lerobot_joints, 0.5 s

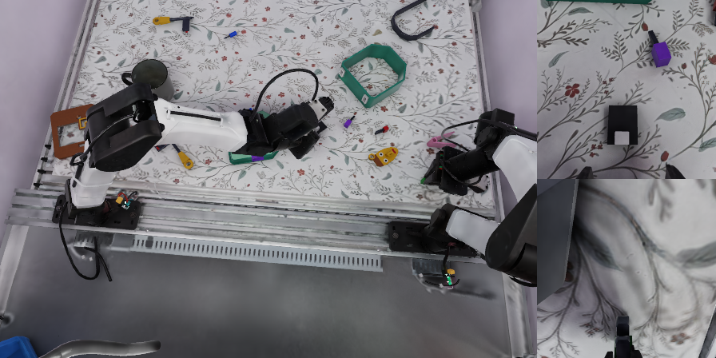R joints -17 67 29 -55 -15 81, 144 -396 26, 3 26 -97, -99 14 1, 10. L joints -68 125 82 -4 -14 -15, 240 -99 43, 47 -52 -71, -75 -67 0, 43. Camera -154 -21 854, 31 2 -95, 8 -100 1
{"right_j1.pos": -16.8, "right_j2.pos": 67.1, "right_j3.pos": 29.0, "right_j4.pos": -54.7, "right_j5.pos": -14.7, "right_j6.pos": 81.2, "right_grip.pos": 11, "left_j1.pos": -68.0, "left_j2.pos": 124.8, "left_j3.pos": 81.9, "left_j4.pos": -4.4, "left_j5.pos": -13.8, "left_j6.pos": -15.3, "left_grip.pos": 46}

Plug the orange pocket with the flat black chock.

{"right_j1.pos": -16.8, "right_j2.pos": 67.1, "right_j3.pos": 29.0, "right_j4.pos": -54.7, "right_j5.pos": -14.7, "right_j6.pos": 81.2, "right_grip.pos": 0, "left_j1.pos": -66.7, "left_j2.pos": 128.8, "left_j3.pos": 85.2, "left_j4.pos": -3.1, "left_j5.pos": -12.9, "left_j6.pos": -14.1, "left_grip.pos": 46}
